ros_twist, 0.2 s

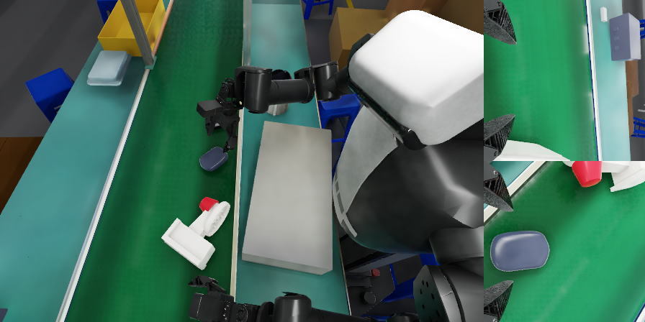R 431 -303 127, 32 24 -91, 65 -76 3, 92. L 479 232 118, 79 -10 -61, -14 -99 -2, 92. Camera 311 245 922, 2 -52 -85, -100 -3 0

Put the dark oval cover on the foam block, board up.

right_twist: {linear: {x: 0.030, y: -0.001, z: -0.120}, angular: {x: -0.15, y: 0.31, z: 0.21}}
right_gripper: {position: 0.092}
left_twist: {linear: {x: 0.000, y: 0.000, z: 0.000}, angular: {x: 0.00, y: 0.00, z: 0.00}}
left_gripper: {position: 0.092}
